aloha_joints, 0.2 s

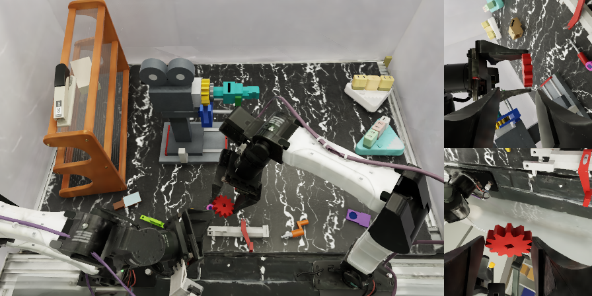R joints 53 93 87 -67 -22 68, 125 20 193, -14 44 -89, -23 -89 -40, 54. L joints -101 41 46 -39 -27 75, 61 60 237, 30 -80 -51, -16 49 -86, 39. Camera -172 -4 921, 52 4 -85, 2 -100 -4
[-1.758, 0.711, 0.799, -0.681, -0.472, 1.303, 0.44, 0.928, 1.630, 1.514, -1.163, -0.386, 1.186, 0.61]

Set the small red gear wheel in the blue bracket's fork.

[-1.758, 0.711, 0.799, -0.681, -0.472, 1.303, 0.44, 0.917, 1.602, 1.529, -1.166, -0.435, 1.162, 0.14]
